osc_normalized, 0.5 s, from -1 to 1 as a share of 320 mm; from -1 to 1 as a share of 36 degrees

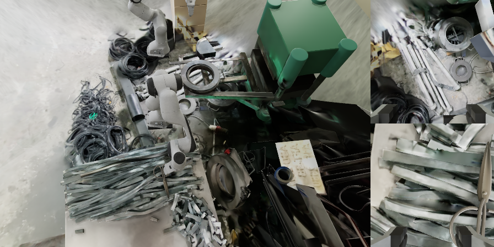R 90 -867 183, -5 7 -100, -93 -36 2, 49. L 278 523 327, 0 0 -100, -1 -100 0, 69. Camera 105 -1332 1781, 3 45 -89, 100 -7 0

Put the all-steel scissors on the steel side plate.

[-0.219, -0.082, -0.079, -0.004, 0.068, -0.193, -0.29, 0.000, 0.000, 0.000, 0.000, 0.000, 0.000, -0.79]
